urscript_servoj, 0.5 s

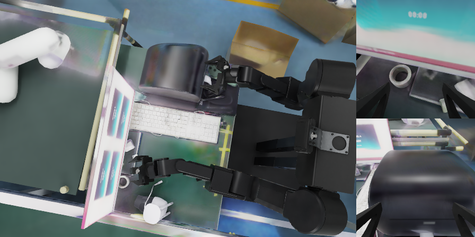R joints 9 5 -4 -130 -7 -1 53, 373 -233 203, 92 0 -38, -1 -100 -2, 99. L joints 25 4 -4 74 -9 21 -41, 601 216 100, 82 28 -51, 29 -95 -5, 75. Camera 424 126 1260, 2 -15 -99, -98 -19 1
servoj([0.1626, 0.0911, -0.0718, -2.2608, -0.1285, -0.0189, 0.9271]) # right
rq_move(2) # right
servoj([0.4323, 0.0784, -0.0612, 1.2856, -0.1595, 0.3592, -0.7173]) # left
rq_move(65) # left

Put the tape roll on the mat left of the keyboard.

servoj([0.4883, 0.0439, -0.0339, 1.1891, -0.0783, 0.4382, -0.7155]) # left
rq_move(64) # left
